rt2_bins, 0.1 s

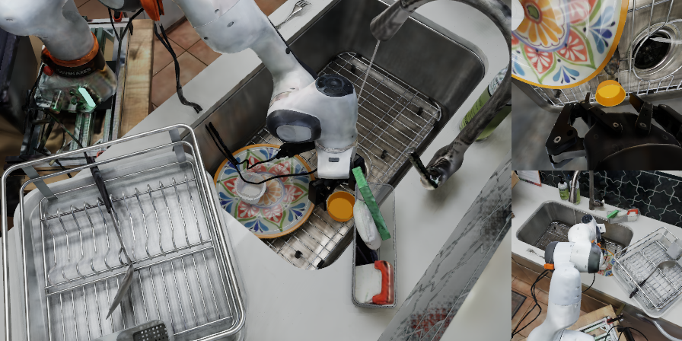R 625 -383 -172, 15 -25 -96, 86 51 0, 88. Camera 392 -792 777, 4 47 -88, 100 -7 1

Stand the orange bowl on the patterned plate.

0 128 127 125 128 128 128 0
